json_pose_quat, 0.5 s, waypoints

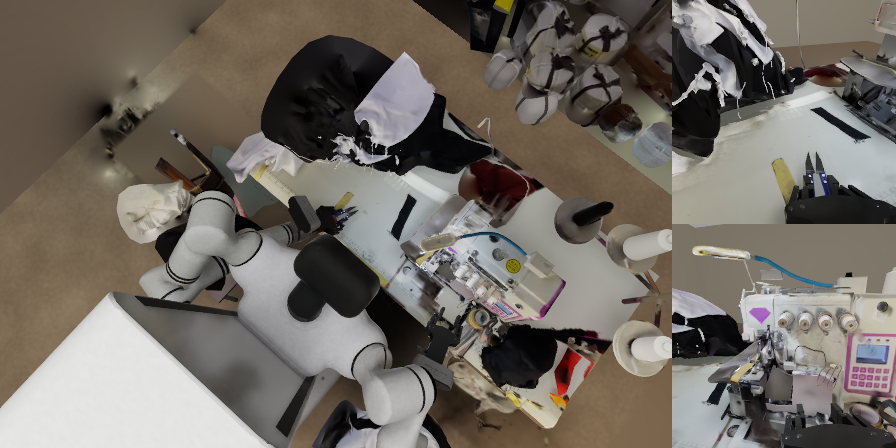R 217 -273 115, 91 22 -34, 24 -97 1, 39. L 244 123 44, 74 -27 -61, -34 -94 1, 26. Camera 3 -71 1375, 16 14 -98, 66 -75 0
{"right": {"position": [0.217, -0.273, 0.115], "rotation": [0.067, -0.814, -0.101, -0.568], "gripper": 0.039}, "left": {"position": [0.244, 0.123, 0.044], "rotation": [0.079, 0.885, -0.151, 0.432], "gripper": 0.026}}

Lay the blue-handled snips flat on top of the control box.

{"right": {"gripper": 0.040}, "left": {"position": [0.244, 0.121, 0.059], "rotation": [0.092, 0.879, -0.185, 0.430], "gripper": 0.009}}
